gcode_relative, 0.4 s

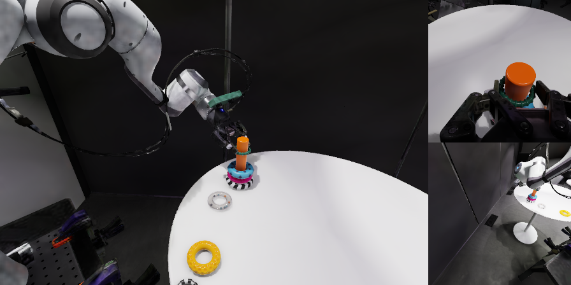R 698 -87 158, 1 -83 -55, -100 0 -2, 62. Camera 186 -487 528, 60 64 -48, 72 -69 -1

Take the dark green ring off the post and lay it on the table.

G91 G1 X1.5 Y-1.7 Z39.6 A0.0 B0.0 C0.0 S21.9
